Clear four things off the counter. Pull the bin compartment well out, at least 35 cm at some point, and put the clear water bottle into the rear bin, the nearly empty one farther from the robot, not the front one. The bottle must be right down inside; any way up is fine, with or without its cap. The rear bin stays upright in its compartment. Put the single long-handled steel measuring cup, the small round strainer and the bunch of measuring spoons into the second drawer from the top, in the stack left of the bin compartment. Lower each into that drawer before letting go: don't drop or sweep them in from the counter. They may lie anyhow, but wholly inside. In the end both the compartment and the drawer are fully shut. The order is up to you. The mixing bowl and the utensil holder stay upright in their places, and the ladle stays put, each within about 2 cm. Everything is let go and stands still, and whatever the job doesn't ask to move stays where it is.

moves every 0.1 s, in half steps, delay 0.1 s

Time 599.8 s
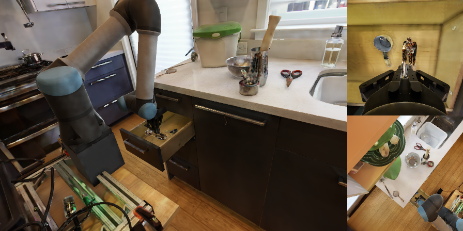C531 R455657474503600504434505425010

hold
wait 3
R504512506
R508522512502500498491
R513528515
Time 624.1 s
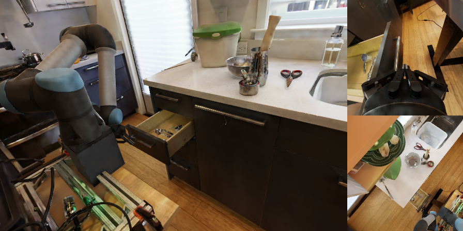C531 R425653449567571477439535429001

R517498519
R519498521504500498499
R525498529
R525498527506500496499
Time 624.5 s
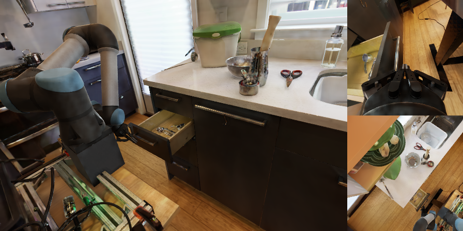C531 R428653453567571478439536430001

R525500527
R525498527506500498499
R525498529
R519498519504500498499
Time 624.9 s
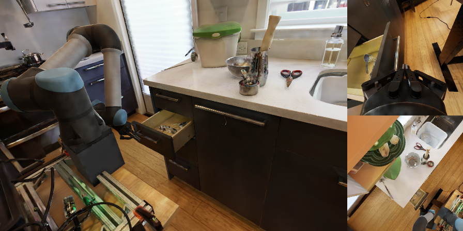C531 R432653457568570480440539431001

R519500519
R521498521504500498499
R525498529506500498499
R525498529506500498499
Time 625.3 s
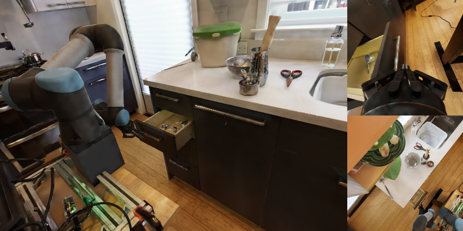C531 R435653461569570482440541431001

R525498527506500498499
R525498527
R525498527504500498499
R519500519
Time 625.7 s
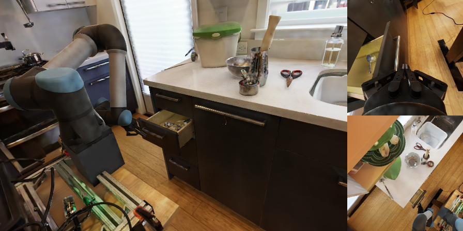C531 R439653465570570484441543432001

R519498519504500498499
R521498521504500498499
R525498527506500496499
R525500527
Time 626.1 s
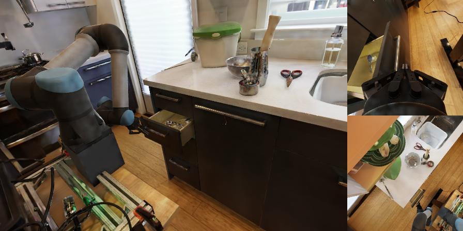C531 R442653469570570486442545433001

R525500525504500498499
R525500525504500498499
R525498527
R519498519
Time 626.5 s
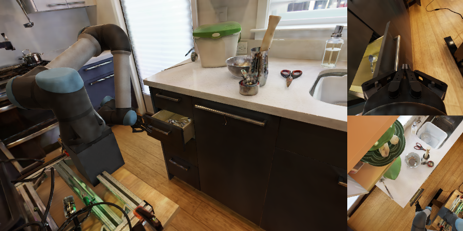C531 R446654473572569487443548433001

R519498517504500498499
R521498521
R525498527506500498499
R525498527
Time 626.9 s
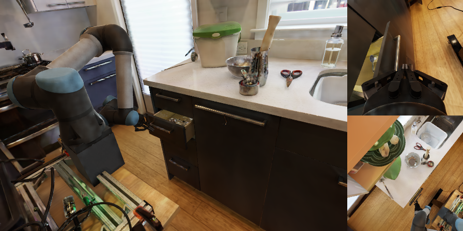C531 R449654477572568489443549434001

R525498527506500498499
R527498527
R527498527506500498499
R519498519
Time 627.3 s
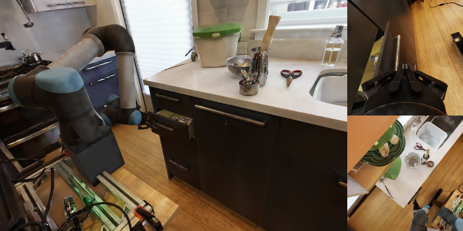C531 R453654481573568491444552435001

R519496519504500498499
R521498521504500498499
R527498527
R525498527506500498499
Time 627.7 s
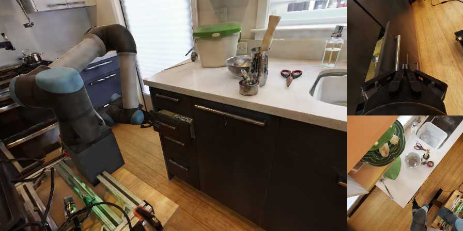C531 R456654485574567492445553436001

R525498525
R523498525506500498499
R523498523
R519498519
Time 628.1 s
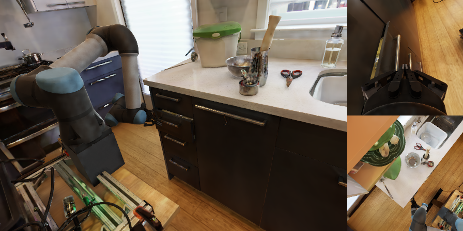C531 R460654489574567494445556437001

R519498517502500498499
R517498517
R515496515504500498499
R514498511
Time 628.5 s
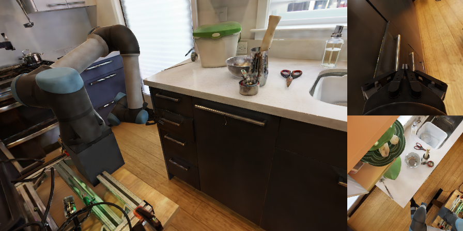C531 R462654492575566495446557438001

R514498511
R512498510
R508498508
R508498506502500500499
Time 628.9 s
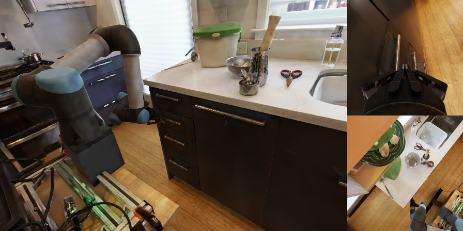C531 R464654494575566496446557438001

R508496508
R508496506
R506498504
R506496504
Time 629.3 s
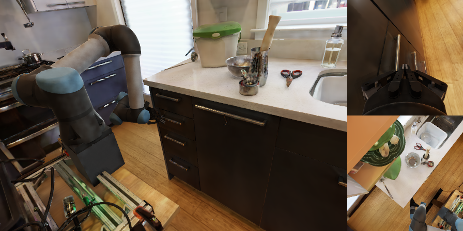C531 R465654495575566497446558438001

R506496504
R504498502
R502494500
R498492496
R492486488
R487482483
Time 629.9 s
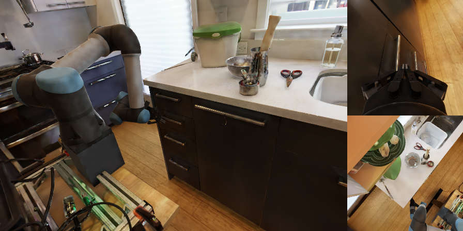C531 R465653494575566496446558439001

R489486486
R494492496
R498498502
hold
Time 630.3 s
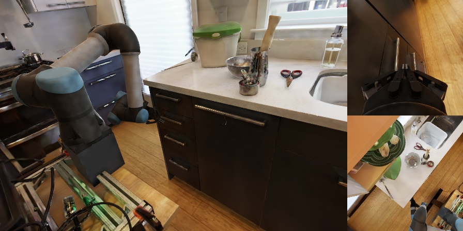C531 R463652492575566496446558439001

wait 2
R492490494502500498540
R487482487502500498540
R483476481500500500540
R483478481500500500540
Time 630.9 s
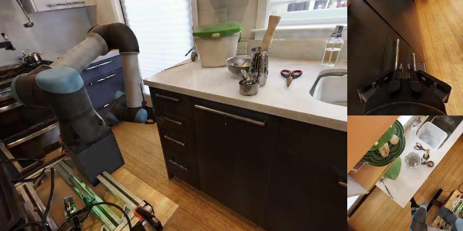C531 R462650491576565497447559439021

R481478481500500500540
R481478483500500500540
R483478483500500500534
R483478483500500500522
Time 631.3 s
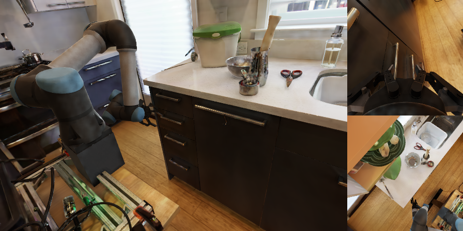C531 R459646488575566497446559439069

R483478481500500500510
R481476481
R481478481
R481478481
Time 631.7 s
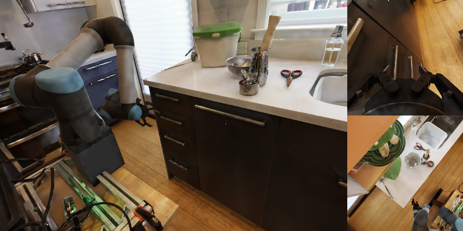C531 R456642484575566497446558439085

R489486486
R496492494
hold
hold
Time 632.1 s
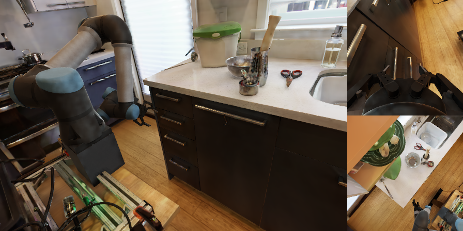C531 R454640482575566497446559439085

hold
hold
hold
hold
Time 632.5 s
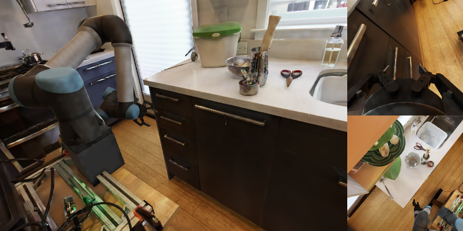C531 R454640482575566497446559439085

hold
hold
hold
hold
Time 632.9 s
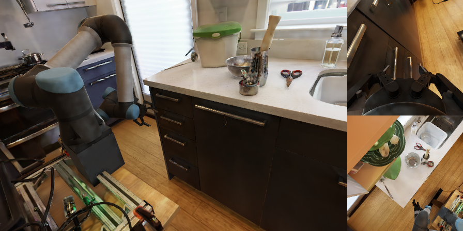C531 R454640482575566497446559439085

hold
hold
hold
hold
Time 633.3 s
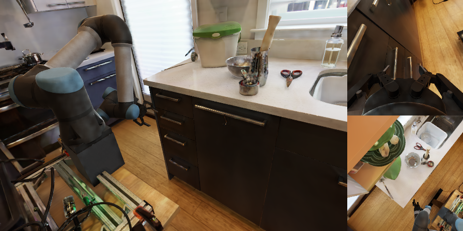C531 R454640482575566497446559439085

done
